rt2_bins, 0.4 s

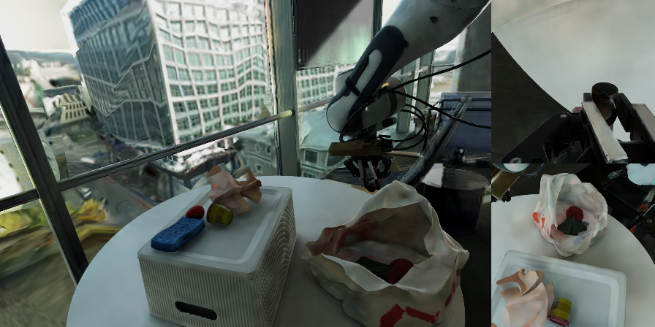R 580 -243 130, -13 -22 -97, 96 23 -18, 26. Camera 175 449 498, 80 -50 -34, -56 -82 -11

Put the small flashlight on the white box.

0 131 173 138 131 123 136 254
